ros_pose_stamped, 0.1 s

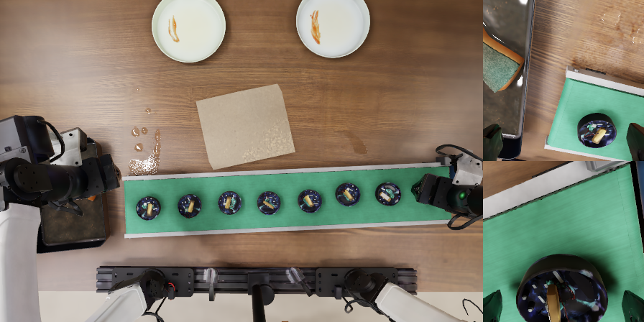R 219 -423 45, -1 1 -100, -30 -95 0, 83. L 255 333 138, -1 0 -100, 31 -95 0, 82. Camera 288 32 749, 1 0 -100, 0 -100 0
right_pose: {position: {x: 0.2187, y: -0.4230, z: 0.0447}, orientation: {x: -0.989, y: 0.150, z: 0.006, w: 0.002}}
right_gripper: {position: 0.0827}
left_pose: {position: {x: 0.2553, y: 0.3331, z: 0.1378}, orientation: {x: 0.987, y: 0.159, z: -0.006, w: 0.001}}
left_gripper: {position: 0.0822}

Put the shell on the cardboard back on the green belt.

right_pose: {position: {x: 0.2229, y: -0.4259, z: 0.0594}, orientation: {x: -0.988, y: 0.151, z: -0.005, w: -0.006}}
right_gripper: {position: 0.0830}
left_pose: {position: {x: 0.2556, y: 0.3331, z: 0.1378}, orientation: {x: 0.987, y: 0.158, z: -0.006, w: 0.001}}
left_gripper: {position: 0.0829}
